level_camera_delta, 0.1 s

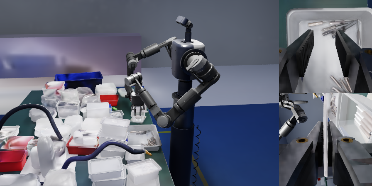R -44 827 2047, 25 15 -96, 0 99 15, 4. L -13 780 1706, -3 93 37, 100 0 7, 29. Camera 962, 0 34 94, 100 0 0

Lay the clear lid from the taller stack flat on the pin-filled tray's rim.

R499520497500504500496 L500500500500500500502
